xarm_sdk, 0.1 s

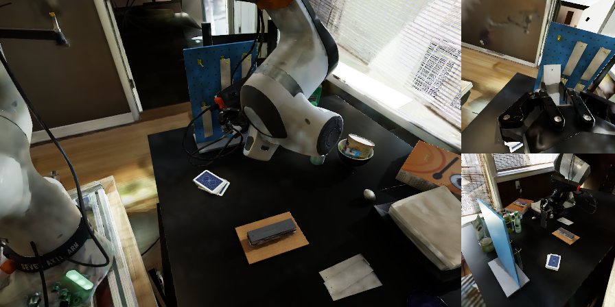R 452 126 273, -2 95 -31, 97 9 21, 31. Camera 160 -400 626, 37 66 -65, 86 -51 -2
arm.set_servo_cartesian([451.6, 125.5, 272.9, 145.5, -68.0, 127.8])
arm.set_gripper_position(301)

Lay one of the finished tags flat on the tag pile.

arm.set_servo_cartesian([458.2, 80.9, 254.0, 144.3, -60.4, 134.4])
arm.set_gripper_position(207)
